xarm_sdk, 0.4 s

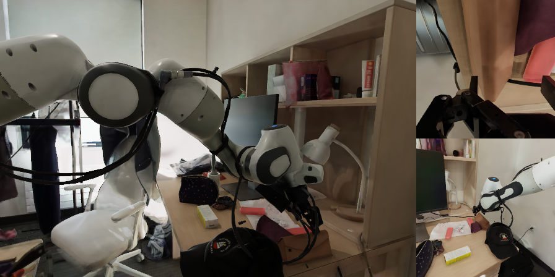R 850 -145 80, 38 -11 -92, 34 94 2, 76. Camera 243 -501 432, 54 83 -12, 84 -54 1
arm.set_servo_cartesian([849.6, -145.4, 80.0, 178.4, 23.1, 159.8])
arm.set_gripper_position(727)

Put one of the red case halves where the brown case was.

arm.set_servo_cartesian([876.4, -100.0, 104.0, 179.6, 34.1, 155.0])
arm.set_gripper_position(579)
